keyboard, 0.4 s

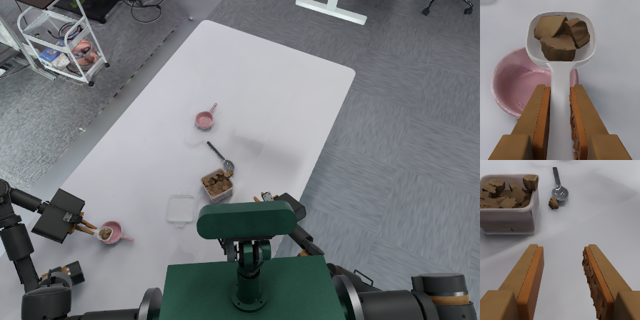R 64 998 430, -47 48 74, 85 1 53, 21. L -477 1024 331, 78 58 -25, -24 -8 -97, 9. Camera 1094, 0 87 50, 100 0 0

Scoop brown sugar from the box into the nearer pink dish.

L> s1 k2 q1 j1 x9
